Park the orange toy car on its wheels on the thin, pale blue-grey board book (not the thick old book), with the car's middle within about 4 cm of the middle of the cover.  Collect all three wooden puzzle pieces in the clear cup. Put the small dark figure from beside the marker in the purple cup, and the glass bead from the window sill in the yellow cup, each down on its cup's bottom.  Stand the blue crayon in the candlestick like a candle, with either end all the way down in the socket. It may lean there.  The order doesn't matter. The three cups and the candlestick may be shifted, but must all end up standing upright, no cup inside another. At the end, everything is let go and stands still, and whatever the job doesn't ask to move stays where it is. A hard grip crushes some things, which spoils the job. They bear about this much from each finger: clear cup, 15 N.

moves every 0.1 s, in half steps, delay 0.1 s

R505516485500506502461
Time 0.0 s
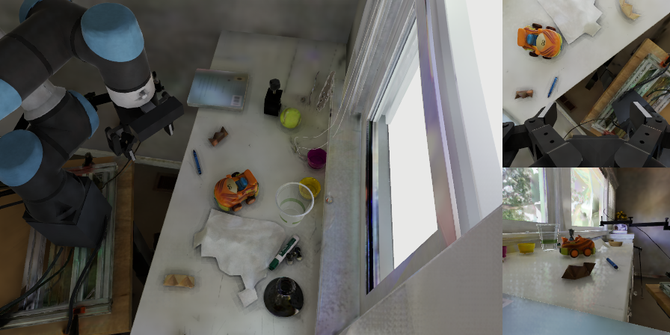C558 R445663358496600502428498431085

R511532470499512504461
R518558447499542516461
R522578429496570528462
R524592417490596539477
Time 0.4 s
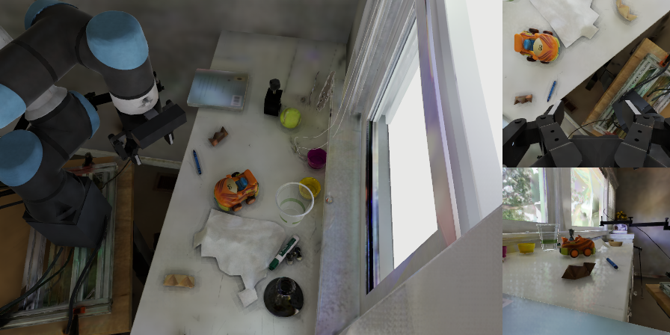C558 R446666355494600502423497436061

R525598413485614548493
R526600409476624552500
R526600409470628555500
R526600409461628555500
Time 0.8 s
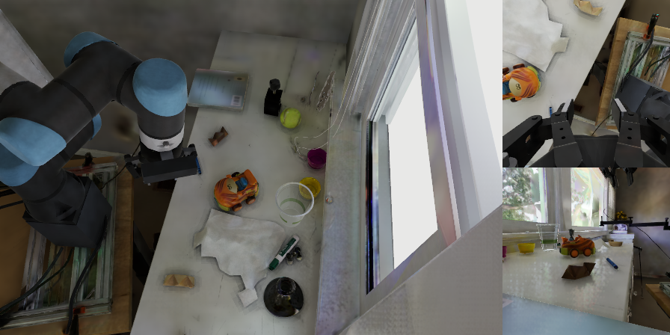C558 R449677345477597503406479475046

R526600409455626556500
R523600411449624556500
R523602411443622557500
R523602411436618558500
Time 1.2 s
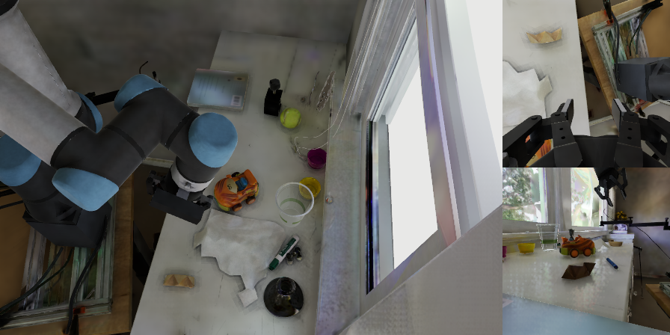C558 R453689334457590505414458530046

R523604411430614560500
R522604411423610561500
R522606411419606560500
R519606412413600561500
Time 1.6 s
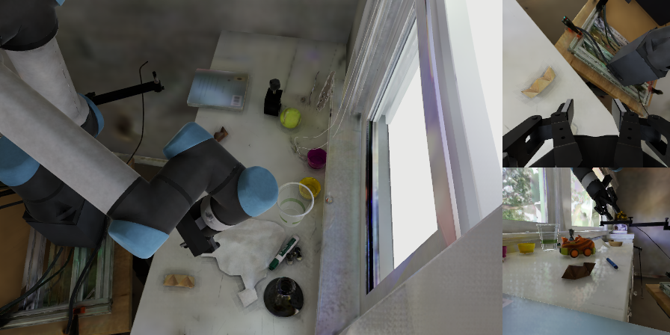C558 R456701323439579506452457576046

R517608414409594560500
R514606419419576552500
R510606424431560544500
R503592441452540531500
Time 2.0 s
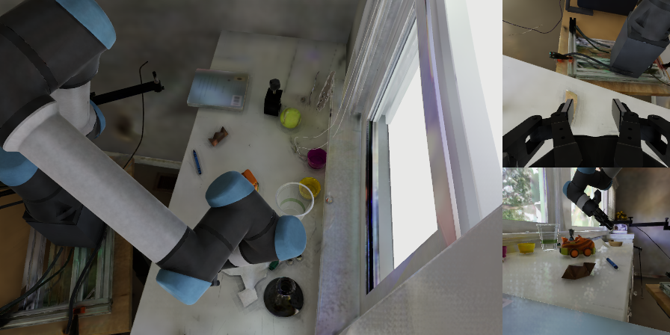C558 R458714313424565508495482598046

R497578456469526520500
R496554472483514513500
R495534485490508506500
R496520491495504503500
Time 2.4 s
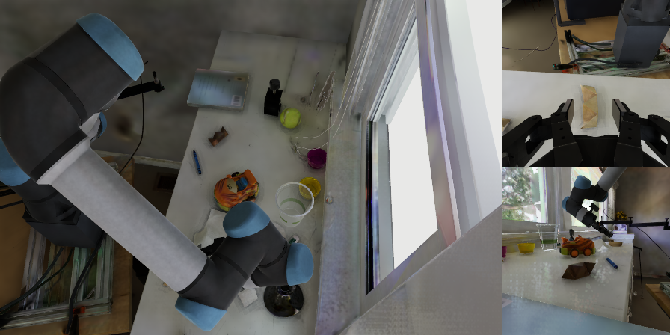C558 R459723307419558508509498600046

R497510495
R497506497
R496504499
R496504499
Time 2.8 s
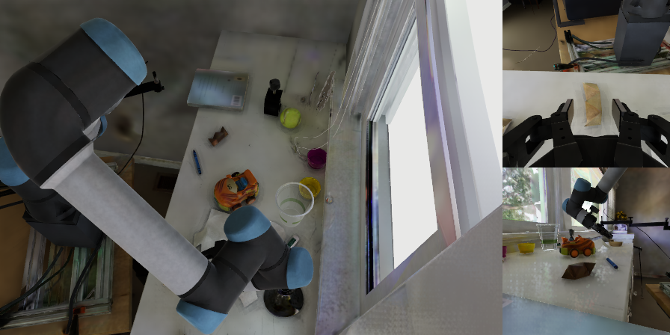C558 R459725306419558508510500599046

R498502502
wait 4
R489518502502496502500
R479538504502492502500
R475546503502492500500
R475550503500492500500
R481538502
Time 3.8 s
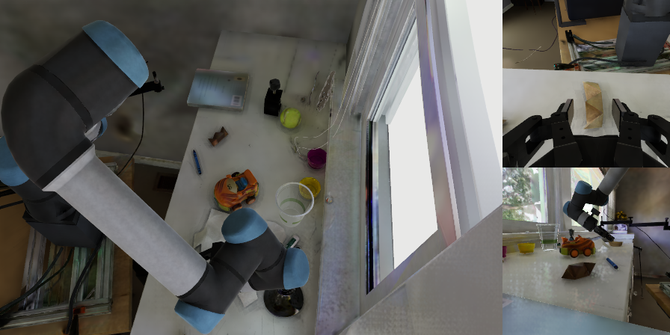C558 R456728307418557507509500600046

R487526501
R494514501500498500460
R498508500500500500460
R498504500500500500460
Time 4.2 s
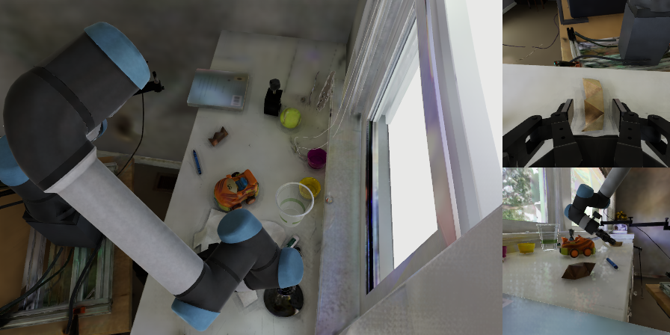C558 R455732307418557506507500600046

R500502500500500500460
R500500500500500500470
R500500500500500500479
R500500500500500500479
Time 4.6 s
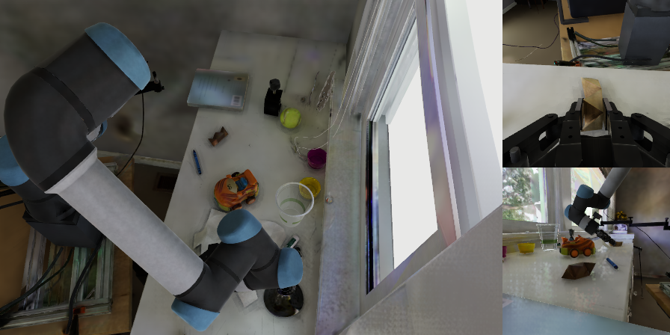C558 R454732307418557506507500600022

R500500500500500500479
R503476503
R509454504500500498490
R540426525509492486490
R571404542519486471490
R606390566533474450490
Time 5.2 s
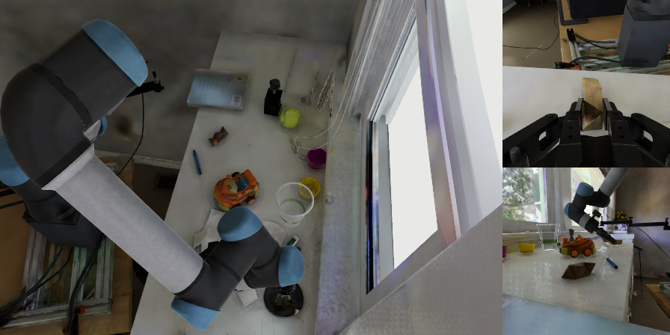C558 R455729308419558506506498600022

R633380584544462432490
R655378597548452418490
R668378604548444410490
R675382610545436407490
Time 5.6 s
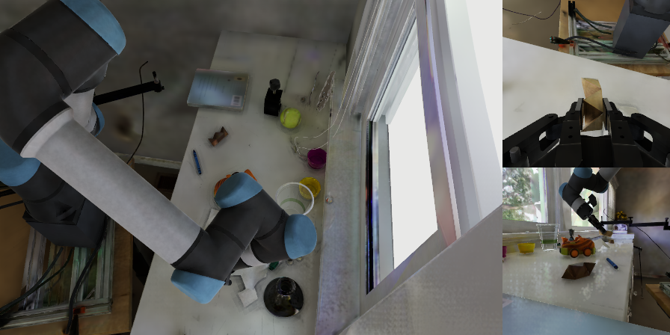C558 R469717317434575507491482598022

R680384613539432404490
R684390614533428405490
R686394616527426404490
R678406614520428410490
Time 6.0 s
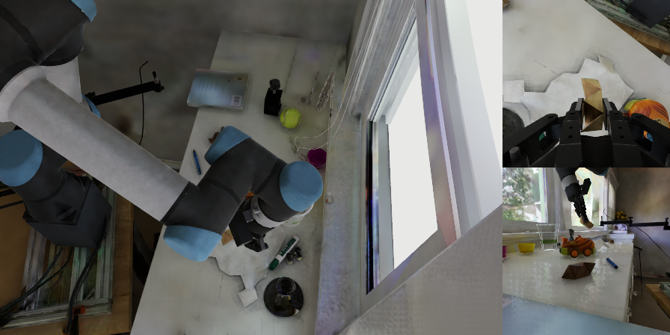C558 R490704329465593509457476587022

R672416613514432415490
R654436603509446430490
R637456593504458446490
R603482572502472464490
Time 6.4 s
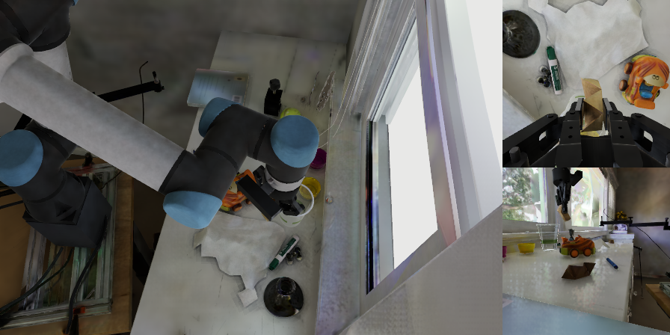C558 R511695342496599510429490570022

R574502553501482478490
R546508533501490488490
R526506520500494492490
R516502512
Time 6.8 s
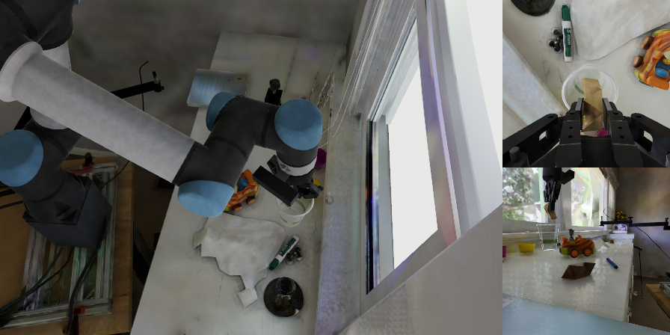C558 R521695349507599511423498563022

R508498508
R505498505
R503498505
R501498504
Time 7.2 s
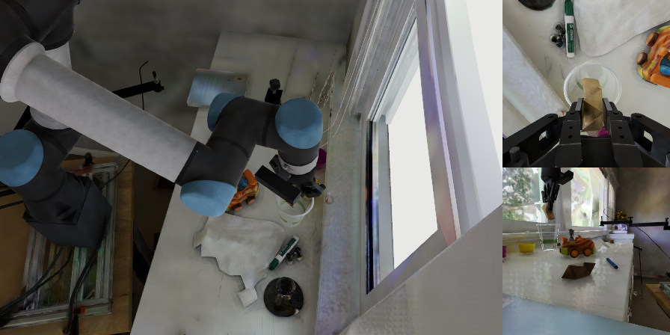C558 R522695349509599511422500563022

R501498504
hold
hold
hold
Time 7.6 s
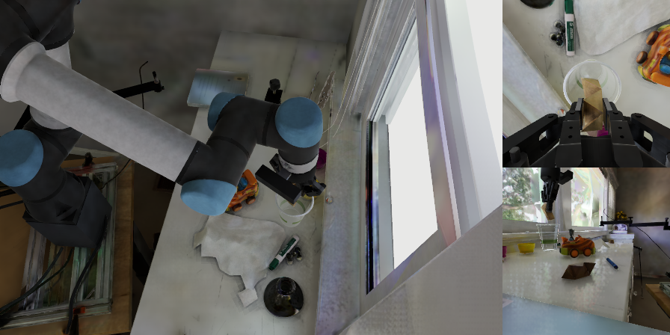C558 R522695350509599511422500562022

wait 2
R502516502
R503534505
R503558505
R501578504
R502590502
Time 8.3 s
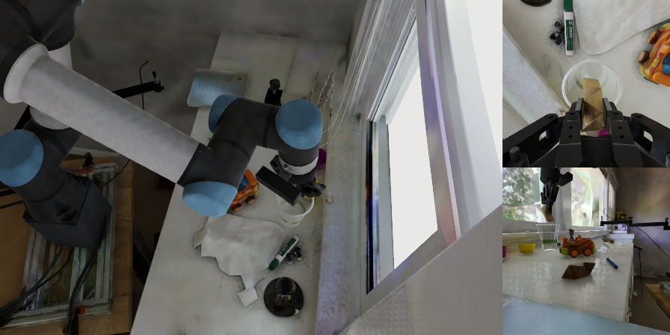C558 R523698350509599511422500562022

R500596502
R500584500
R498570500
R498548500500500502514
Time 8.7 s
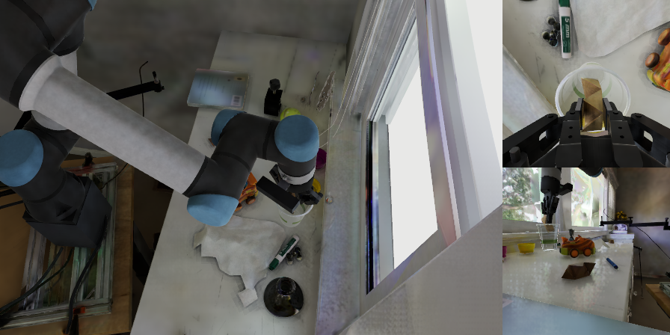C558 R523708351509599511422500562022

R498532500500500502507
R498520500500500502507
R500512500500500500507
R500508500
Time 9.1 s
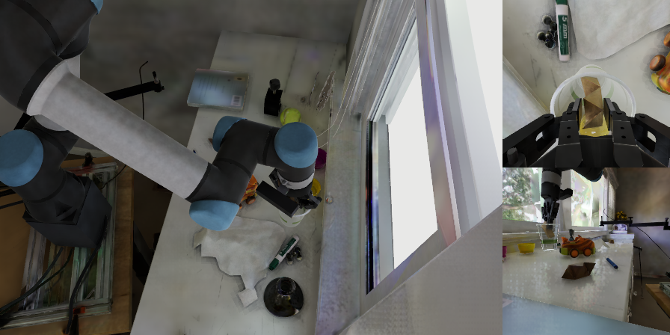C558 R523713351509599511422500562028

R500506500
R498504500
hold
hold
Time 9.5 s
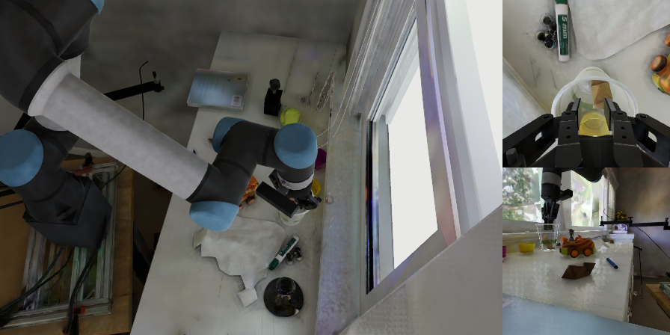C558 R523713351509599511422500562029

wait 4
R500478498
R500456498
R492434490
R484418480498498500500
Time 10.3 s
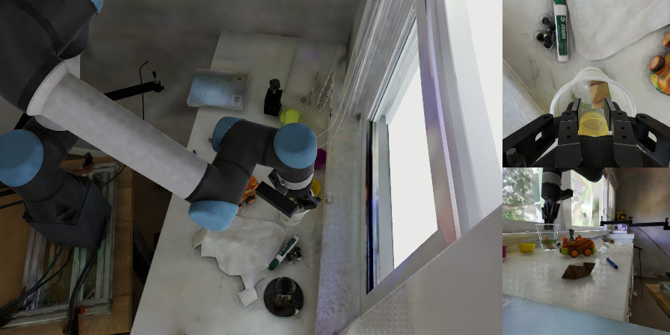C558 R522712351508599511422500562029

R451430444486488497500
R421448413473478492500
R391472380455462490500
R369490359439450489500
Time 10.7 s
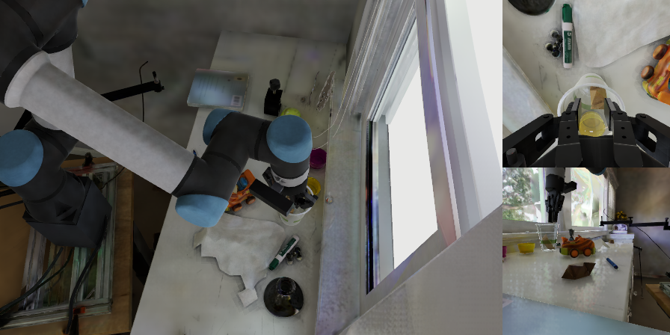C558 R518705346509599507419503559029

R356504344428442491500
R349514338422436493500
R347520336418436499500
R346524333416436502500
